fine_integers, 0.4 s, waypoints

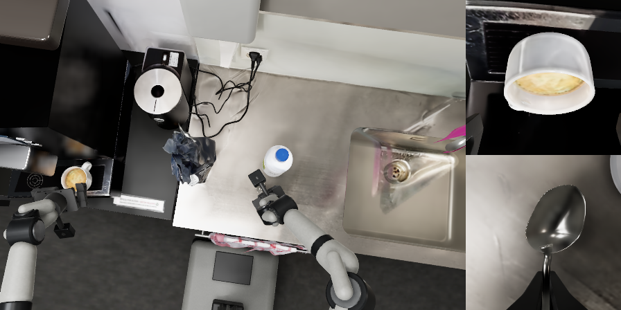R 422 -61 232, 17 12 -98, 63 -78 1, 5. L 357 520 400, 45 12 -88, -27 96 -1, 90. Camera 350 40 1465, 16 2 -99, 15 -99 0
42184,-6134,23166,-28912,-10298,-3066,469,35659,52009,40014,-3642,26308,814,8957

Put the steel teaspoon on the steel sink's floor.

42684,-5787,36786,-28795,-10361,-2990,0,35647,52009,40007,-3640,26305,813,8990
